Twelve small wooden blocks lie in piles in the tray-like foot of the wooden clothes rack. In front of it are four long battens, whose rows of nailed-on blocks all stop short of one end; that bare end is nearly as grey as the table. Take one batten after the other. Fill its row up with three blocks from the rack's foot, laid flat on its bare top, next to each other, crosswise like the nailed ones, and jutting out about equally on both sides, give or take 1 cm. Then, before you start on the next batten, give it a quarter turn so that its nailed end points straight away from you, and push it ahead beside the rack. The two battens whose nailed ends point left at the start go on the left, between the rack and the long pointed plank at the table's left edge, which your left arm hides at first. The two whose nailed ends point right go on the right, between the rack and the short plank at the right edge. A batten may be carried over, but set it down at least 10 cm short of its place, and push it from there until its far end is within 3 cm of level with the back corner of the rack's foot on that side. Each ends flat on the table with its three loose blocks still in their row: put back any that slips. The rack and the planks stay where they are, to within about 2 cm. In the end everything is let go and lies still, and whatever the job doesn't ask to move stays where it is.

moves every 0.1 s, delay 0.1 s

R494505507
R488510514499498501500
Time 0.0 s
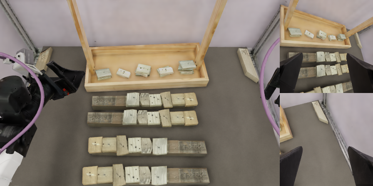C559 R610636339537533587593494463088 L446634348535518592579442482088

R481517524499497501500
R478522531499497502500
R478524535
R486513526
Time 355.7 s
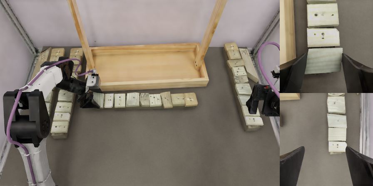C559 R607671344499565576600501500080 L457702364581558492493497400085

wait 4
L499488503504500500500
L499477504507500500500
L499470504507500500500
L499463503507500500500
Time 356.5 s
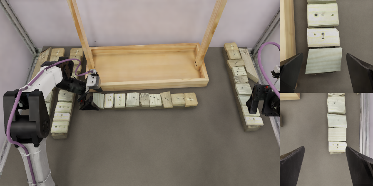C559 R607671344499565576600501500080 L457702364581558493493497400087

L490461503506498507500
L481463500503496513500
L471477498500494519460
L464490496497492523460
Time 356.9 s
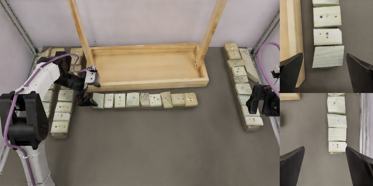C559 R607671344499565576600501500080 L454694366577564497494502400077

L459503495495491526460
L457510495494490528466
L462515497496491524471
L468518498498492520485
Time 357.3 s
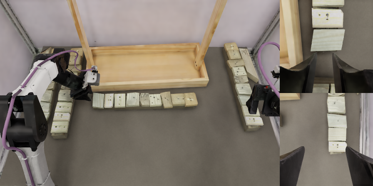C559 R607671344499565576600501500080 L446698366561580497500496400016

L477515498500494513500
L484518497500495509500
L489517498500496505500
L491515500501497504500
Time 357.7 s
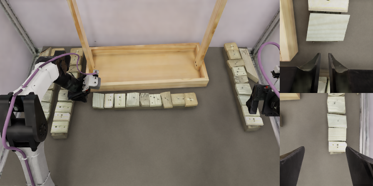C559 R607671344499565576600501500080 L442703365553585497503495400016

L493514499501497502500
L494514498500498502500
L494514497
L494513498
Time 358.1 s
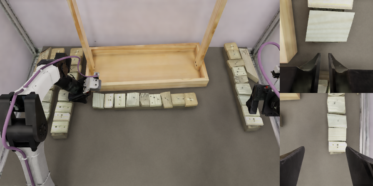C559 R607671344499565576600501500080 L441706366552585499503497400016

L494516496499498502500
L495518494498498501500
L494517494497498501500
L495513495498498501500
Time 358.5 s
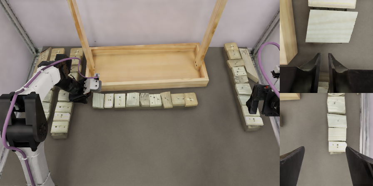C559 R607671344499565576600501500080 L441708366552586500503498400016

L495511496498498501500
L495509495498498501500
L495509495497498501500
L495509494497498501500
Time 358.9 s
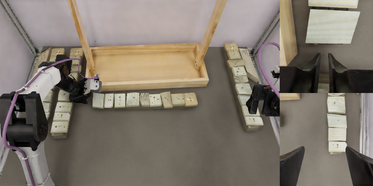C559 R607671344499565576600501500080 L441709366552586500503498400016

L495508494497498501500
L495506495498498501500
L496503498
L497501501
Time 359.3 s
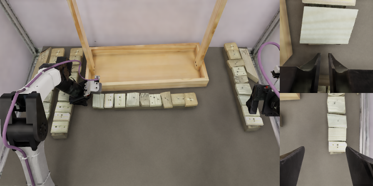C559 R607671344499565576600501500080 L441711365551586499504496400016

L498499502
hold
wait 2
R494501502498503500500 L504497502
R488502503497506501500 L508494503502500500500
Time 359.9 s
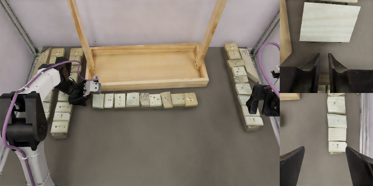C559 R607671344499565576600500500080 L440711365551586499505496400016

R475505506493513501500 L514493504503500500500
R468507507490520502500 L520491505504500500500
R465508507488526502500 L528489504505500500500
R468508508487530503500 L536487503505501500500
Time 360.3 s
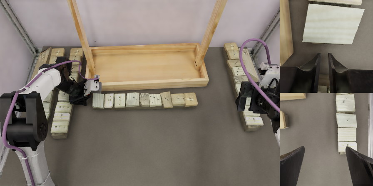C559 R594673348503570571600502494080 L442712366551586501508496400016

R472508507487534503500 L543483503505501499500
R472509505487535503500 L547478506505501499500
R471509503487535504500 L547477506505501498500
R470509502487535504500 L547477505506501497500
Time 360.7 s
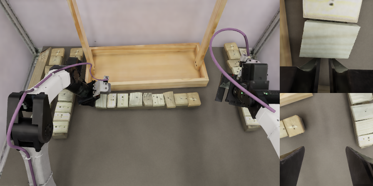C559 R580675352515579560596504471080 L451713365548587500508495400016

R470509501487535504500 L535483505504501497500
R470510500487535505500 L523489505502501497500
R469511498487534505500 L509485504502501497500
R469510497487533505500 L501481504502502497500
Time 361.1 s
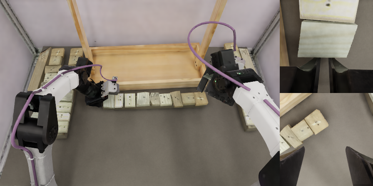C559 R569678356522585548586506450080 L456713364548588499508494400016

R468510496487532506500 L491471503502502497500
R467510495487531506500 L481462501502502497500
R481508491490525503500 L483464501503502497500
R482507490490523503500 L490454501504503497500
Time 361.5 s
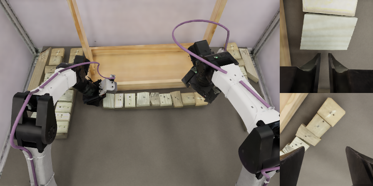C559 R555681360524592532568508427080 L451710364548588498510492401016

R481507489490522504500 L501443500505504496500
R479504494491520504500 L507436502506505496500
R474508494491520505500 L505430500506501495540
R473511492489520506500 L502430494505498495540
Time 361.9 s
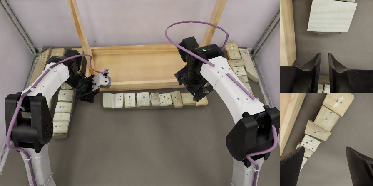C559 R547682362523594525554509416080 L449700366548588499510494401026

R476509491490519505500 L501438490503497495540
R473509493492520508500 L494444486503490494526
R469509492494522509500 L487450484503483492521
R464509494495524512500 L481458480504477491510
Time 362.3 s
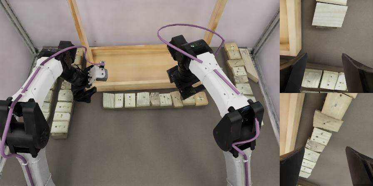C559 R538685364517597518538511408080 L447688364549587504517495402079

R459510498495525513500 L480466479504475491500
R459515498494525513500 L482472484506474491500
R460519498492526512500 L484476489508474491500
R470526496491522508500 L484478491509474491500
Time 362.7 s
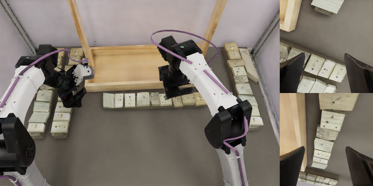C559 R524688366506599515516514402080 L438683355550585517543493410079

R477530499491518504500 L482477492510474492500
R489530497491512501500 L481475495511474492500
R497528496492507498500 L480475495512474493500
R502519493494504498500 L479477494512474494500
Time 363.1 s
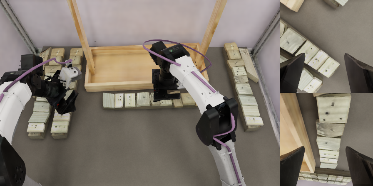C559 R517696367502600509502509400080 L430680350548581534565493424079

R504510493496503497500 L478478494511474495500
R504507492496502497500 L477478494512474496500
R505504492496502497500 L475479494512473497500
R505504491496501497500 L474481493512473498500
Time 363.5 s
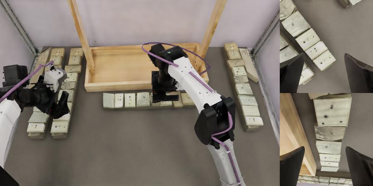C559 R517698367502600508501508400080 L424677345542577548580493441079

R505504491496501497500 L473480493511472498500
R505504492496501497500 L471480494512472499500
R504504493497500497500 L472481495511474500500
R504503493497500498500 L478484498510480501500
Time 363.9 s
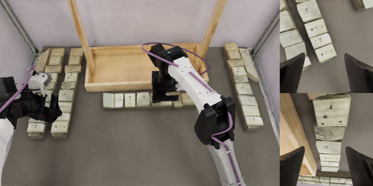C559 R517698366503600507500507400080 L415675339527573563594494467079

R503503495 L481484500510483501500
R503503497 L483486501509485502500
R502501499 L483487500508486502500
L485485500508488502500
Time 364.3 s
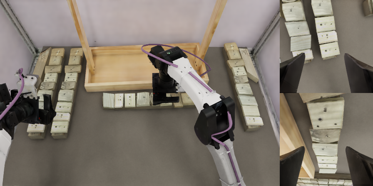C559 R518699365504600505500505400080 L411674337517571568598494482079

L487485502508490503500
L488487502508491503500
L489488502508491503500
L487488501508491503500
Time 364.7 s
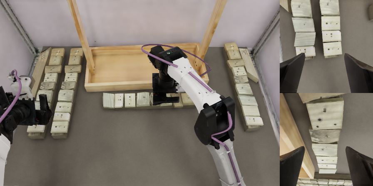C559 R518699365504600505500505400080 L408673335511570571599494490079

R500499501 L488487502508492503500
R500499501 L490487504508494503500
R500499501 L493487505507497503500
R500498502 L495488506506498503500
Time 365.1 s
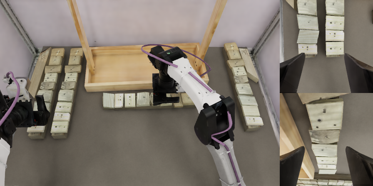C559 R518699365504600505500505400080 L407672334507569572600494496079

R500498502 L496489506506499503500
R500498502 L496489506506499504500
R500498502 L496488506506499504500
R500498502 L497489505506499503500
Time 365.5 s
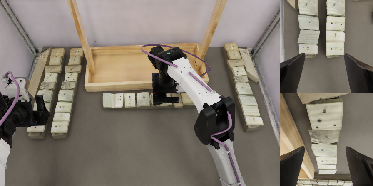C559 R518699365504600505500505400080 L406671335505568573600495497079

R500498502 L498492504504500502500
R500498502 L500496503
R500498502
R499498502 L501502501
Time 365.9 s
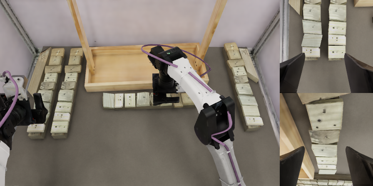C559 R518699365504600505500505400080 L405669336504565576600497498079

R499498502 L501502500
R499498501 L500502500
L500502500
L500502500
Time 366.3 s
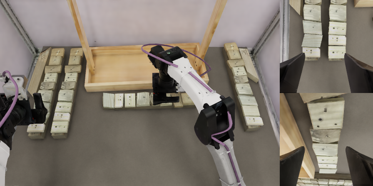C559 R518699365504600505500505400080 L405669336504564576600497498079

L501502500
L501502500
hold
hold
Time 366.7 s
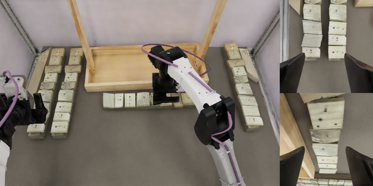C559 R518699365504600505500505400080 L405669336504565576600497498079

hold
R498507499498499500500
R496514498497498500500
R496521498497498500500
R496526498496498500500
R496528497496498499500
R496527497496498500500
R497525496496498500500
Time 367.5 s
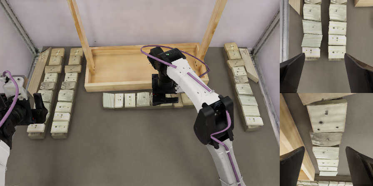C559 R518702366504600505500505400080 L405669336504565576600497498079

R498523496496498500500
R497522496497498500500
R497522496497498500500
R498523495496499500500
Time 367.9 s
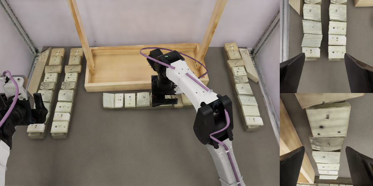C559 R517706366504600505500505400080 L405669336504565576600497498079

R498518496497499500500
R498515496497499500500
R499515495497499500500
R499513495496499500500
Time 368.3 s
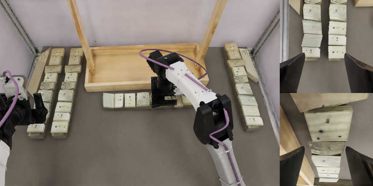C559 R517707366504600505500505400080 L405669336504565576600497498079

R499513494496499500500
R499511495497499500500
R499510495497499500500
R499508496497499500500
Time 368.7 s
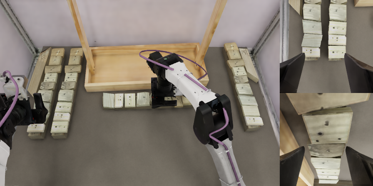C559 R517709366504600504500504400080 L405669336504565576600497498079

R499506497
R499502498
R499498499
R499496500
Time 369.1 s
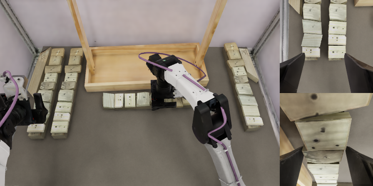C559 R517712365504600502501501400080 L405669336504565576600497498079

R500496500
R500496500
R500496500
R500496500
R500496500
R500496501
R500496500
R500496501
R499496501
R499496501
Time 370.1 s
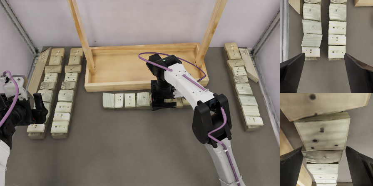C559 R517712364504600501501501400080 L405669336504565576600497498079

R499497502
R499497501
R499498501
hold
hold
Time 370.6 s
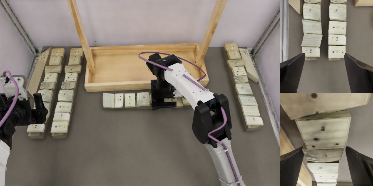C559 R517711365504600501501501400080 L405669336504565576600497498079

R500499500501500500460
R500499500501500500460
R500499500501500500460
R500499499500500500460
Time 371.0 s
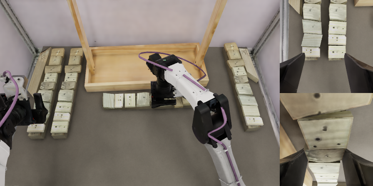C559 R517711365504600502501502400060 L405669336504565576600497498079

R500499499500500500460
R500499499500500500460
R500492500502500501490
R499484502503500502490
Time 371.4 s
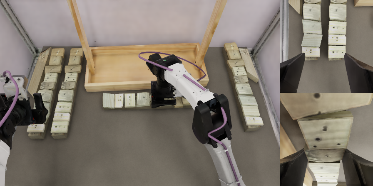C559 R517711365504600502501502400060 L405669336504565576600497498079

R499479501504500501490
R499474502504500501490
R499461501506500501490
R500448501508500502490
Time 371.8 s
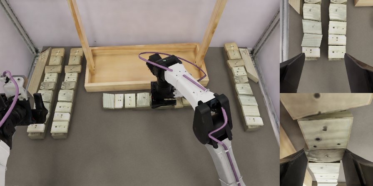C559 R517711364505600502501502400061 L405669336504565576600497498079

R502433501510499502490
R503421502512498504490
R517420496511492504490
R530425489509484504490
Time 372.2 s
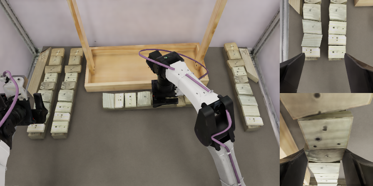C559 R518702362506600504503504400061 L405669336504565576600497498079

R541438483505480503490
R547451482502478501490
R540467488501481501490
R538479491500479500490
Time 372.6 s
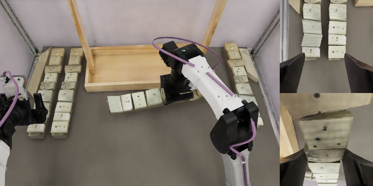C559 R529685356504600508520507402061 L405669336504565576600497498079

R538486493499476500490
R528487496500479501490
R531486500501478502490
R537485502501477502490
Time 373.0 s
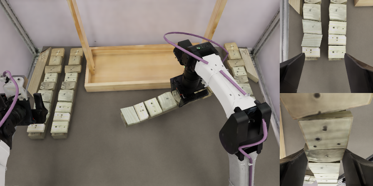C559 R541685354506600504540501408061 L405669336504565576600497498079

R530485502501481503490
R535485503502480503490
R537485503502477502490
R528485502502481503490
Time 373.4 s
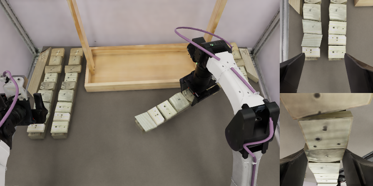C559 R552686355506600502555499416061 L405669336504565576600497498079

R530485503503478503490
R535485505503477503490
R540486506503473503490
R545487508503472502490
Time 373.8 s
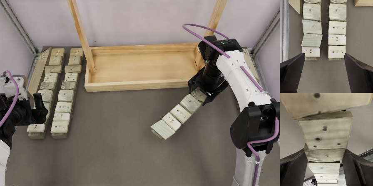C559 R561686355504600501570498429061 L405669336504565576600497498079

R544488510504470502490
R542490512504469502490
R539494512504468502490
R537499513502469502490
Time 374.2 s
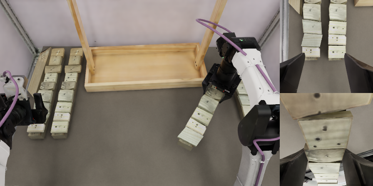C559 R575683356504600504586499449061 L405669336504565576600497498079

R536505514501469502490
R535509517501469502490
R534510517501469501490
R533509517502470501490
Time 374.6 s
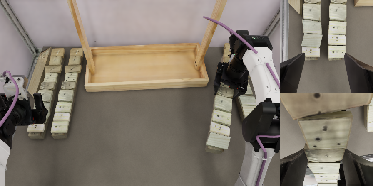C559 R584685358502600504596499471061 L405669336504565576600497498079

R524505515503477501490
R518508513503483502490
R512512511503488502490
R509516511502491502490
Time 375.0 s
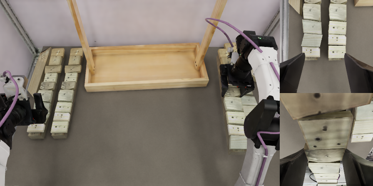C559 R590687360501600505600499493060 L405669336504565576600497498079

R509518510501494501490
R508514508501496501490
R507514508
R507515507
